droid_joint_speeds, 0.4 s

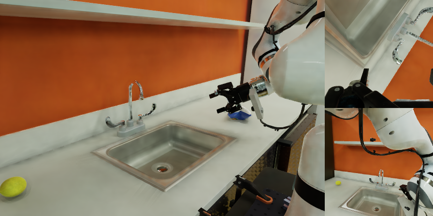R joints -69 32 9 -114 73 115 -80, 470 -397 245, 79 43 -43, 13 57 81, 88. Camera -19 498 526, 63 -72 -29, -75 -66 0

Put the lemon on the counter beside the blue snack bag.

[0.36, -0.41, 0.25, -0.52, 0.10, 0.42, -0.56, 0.00]
